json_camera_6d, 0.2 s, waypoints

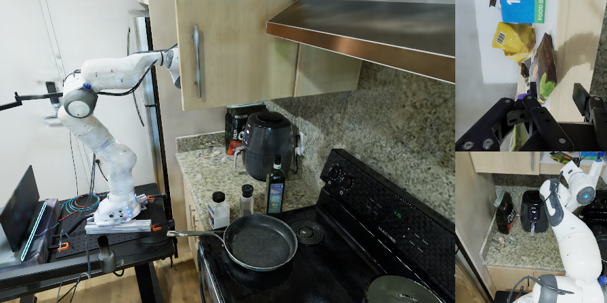R 102 -361 1205, 93 -6 36, -11 89 44, 47. Camera 920, 0 -88 -47
{"arm": {"position": [0.102, -0.361, 1.205], "rotation": [0.351, 0.445, -0.824, -0.108, 0.893, 0.436], "gripper": 0.047}}

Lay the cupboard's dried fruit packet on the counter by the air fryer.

{"arm": {"position": [0.104, -0.361, 1.203], "rotation": [0.346, 0.448, -0.824, -0.114, 0.892, 0.437], "gripper": 0.047}}
